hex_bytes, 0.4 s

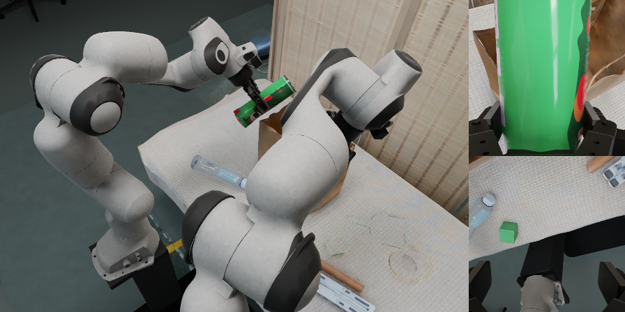R 224 747 629, -37 93 4, 22 13 -97, 85. L 89 822 921, 59 80 -9, 16 -22 -96, 59. Camera 1170, 0 77 64, 100 0 0

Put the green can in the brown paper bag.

80271D7E38387866B30007C9A588797B88F3903C76
